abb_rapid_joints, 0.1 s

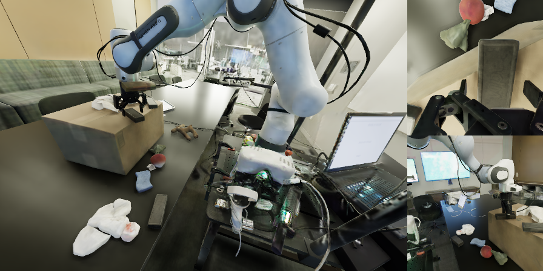R joints 8 34 -3 -95 1 131 27, 684 64 281, 1 0 -100, 38 93 0, 87. Camera 193 565 595, 17 -83 -53, -95 -29 15
MoveAbsJ [8.1,33.8,-3.2,-95.4,1.1,131.0,26.7], vmax, fine, tool0;
g_MoveTo 86.9;

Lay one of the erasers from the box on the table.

MoveAbsJ [7.9,33.6,-3.1,-95.6,1.1,130.9,26.9], vmax, fine, tool0;
g_MoveTo 83.5;
